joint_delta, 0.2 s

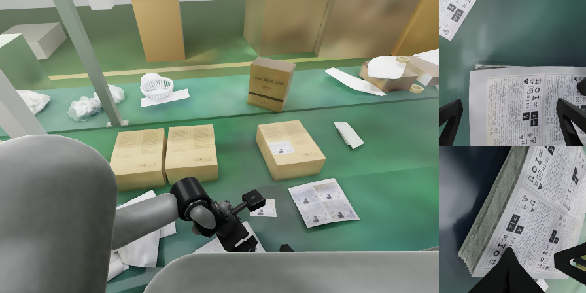R joints -42 60 -111 -119 -55 20 -7, 218 -51 48, 24 55 -80, 47 66 59, 0. L joints -12 50 -57 -133 32 60 -3, 296 7 63, 4 -47 -88, -87 -44 20, 90. Torso joints 667. Base. Camera 63 59 640, 70 1 -71, 0 -100 -1

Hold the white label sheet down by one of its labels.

R508498500508499499513500 L487505476517510474505499 B500500500
